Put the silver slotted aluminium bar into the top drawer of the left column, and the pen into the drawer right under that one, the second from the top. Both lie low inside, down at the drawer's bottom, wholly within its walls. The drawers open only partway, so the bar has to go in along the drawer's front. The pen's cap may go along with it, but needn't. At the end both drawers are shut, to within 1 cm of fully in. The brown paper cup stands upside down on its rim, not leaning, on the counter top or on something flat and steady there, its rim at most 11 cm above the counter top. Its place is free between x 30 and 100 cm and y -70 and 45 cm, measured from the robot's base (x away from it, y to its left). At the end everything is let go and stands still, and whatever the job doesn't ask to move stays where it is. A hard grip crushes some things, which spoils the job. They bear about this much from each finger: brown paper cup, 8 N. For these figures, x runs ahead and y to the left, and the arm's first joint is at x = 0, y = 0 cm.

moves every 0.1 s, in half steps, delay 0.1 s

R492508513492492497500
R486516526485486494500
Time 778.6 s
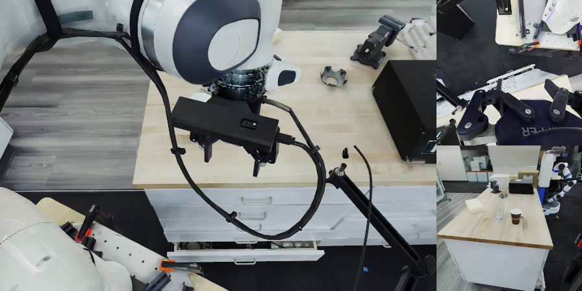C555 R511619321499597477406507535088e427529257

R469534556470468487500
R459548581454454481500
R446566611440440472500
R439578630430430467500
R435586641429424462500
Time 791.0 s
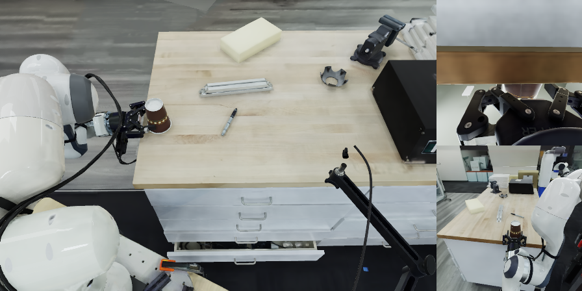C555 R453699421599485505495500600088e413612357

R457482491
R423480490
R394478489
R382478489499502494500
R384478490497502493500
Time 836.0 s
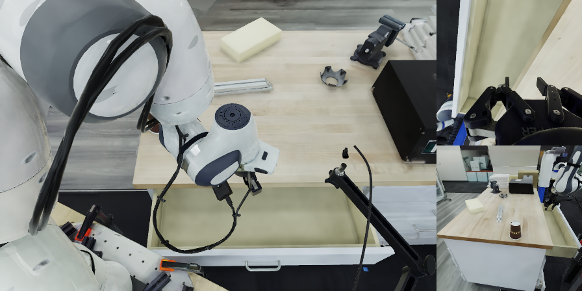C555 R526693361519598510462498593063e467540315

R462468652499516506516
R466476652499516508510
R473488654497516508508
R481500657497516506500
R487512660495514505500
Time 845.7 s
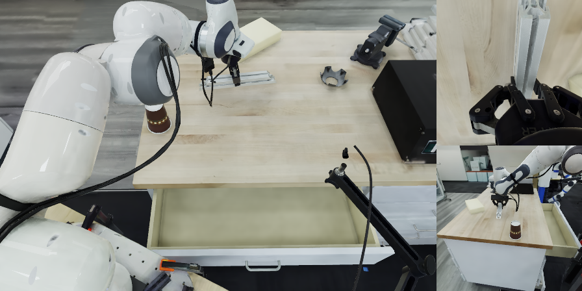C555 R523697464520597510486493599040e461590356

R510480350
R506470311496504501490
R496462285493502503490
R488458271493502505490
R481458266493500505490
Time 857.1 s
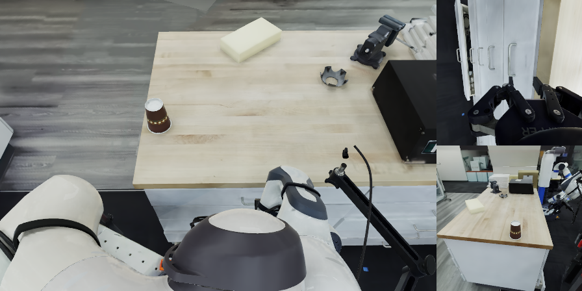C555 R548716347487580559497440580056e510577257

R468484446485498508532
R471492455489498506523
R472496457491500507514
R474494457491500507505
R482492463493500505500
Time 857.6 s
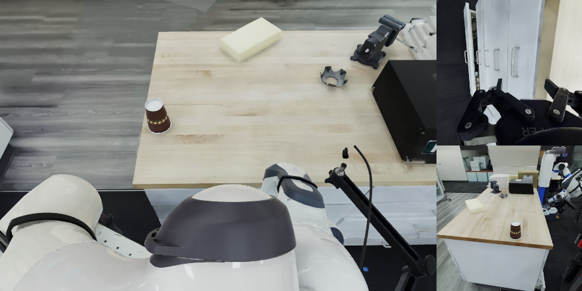C555 R545716343485582555498444583088e508571259

R490488476
R496488487
R499492496
hold
hold
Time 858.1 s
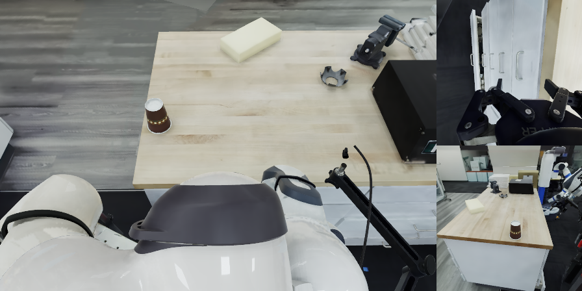C555 R544714339484584552498447584088e506567260

R501504504
R503504505
R503504505
R503504507
R503504507
R503502507
R503502507
R505500507
R505500505
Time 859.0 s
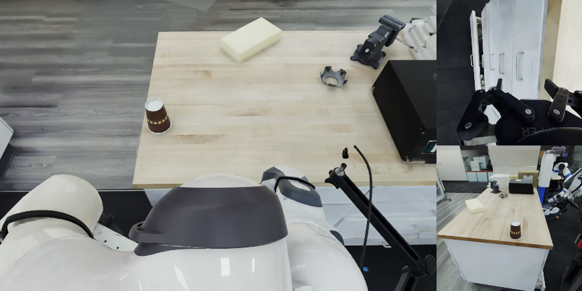C555 R543714339483583553499446584088e506567259

R508500503
R506500501
R506502501
hold
hold
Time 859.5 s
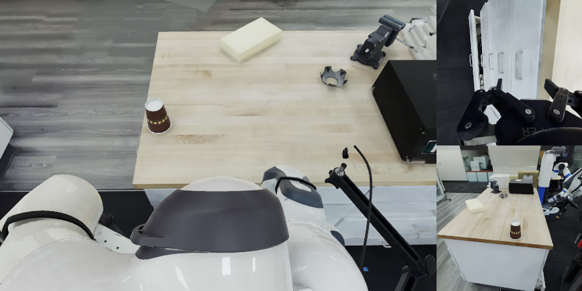C555 R544714340484583554499445584088e506568259

hold
hold
hold
hold
hold
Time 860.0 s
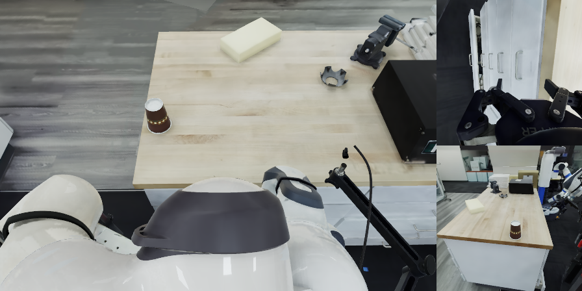C555 R544714340484583554498445584088e507568259

hold
hold
hold
hold
hold
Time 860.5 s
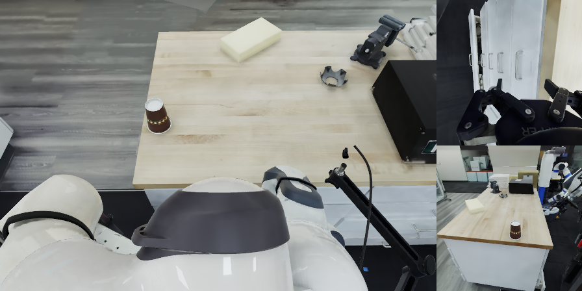C555 R544714340484583554498445584088e507568259

hold
hold
hold
hold
hold
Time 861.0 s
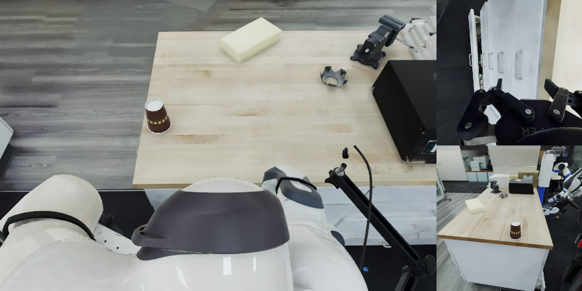C555 R544714340484583554498445584088e507568259

done
